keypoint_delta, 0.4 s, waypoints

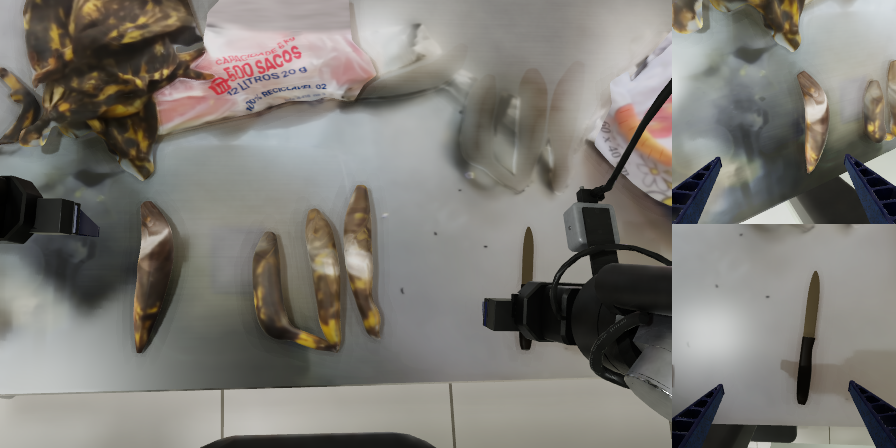R 304 787 127, -10 95 29, 99 11 1, 103. L -197 746 188, 41 90 13, 91 -40 -9, 103. Camera 856, 11 96 26, 99 -11 0

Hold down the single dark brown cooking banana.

R499499491529514509529490484 L500500500500500500500500500
